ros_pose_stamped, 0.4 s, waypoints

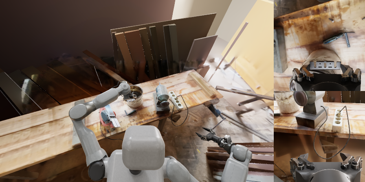R 298 -563 141, 70 41 -58, 50 -87 0, 89. L 578 55 221, 26 -15 -95, -12 97 -19, 84. Camera -85 -23 1144, 65 2 -76, 0 -100 -2
right_pose: {position: {x: 0.2981, y: -0.5632, z: 0.1410}, orientation: {x: -0.859, y: -0.231, z: -0.441, w: 0.118}}
right_gripper: {position: 0.0894}
left_pose: {position: {x: 0.5776, y: 0.0547, z: 0.2213}, orientation: {x: -0.073, y: 0.985, z: -0.085, w: 0.127}}
left_gripper: {position: 0.0836}

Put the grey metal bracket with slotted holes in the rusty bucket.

left_pose: {position: {x: 0.6936, y: 0.0299, z: 0.2499}, orientation: {x: -0.152, y: 0.966, z: -0.129, w: 0.166}}
left_gripper: {position: 0.0429}
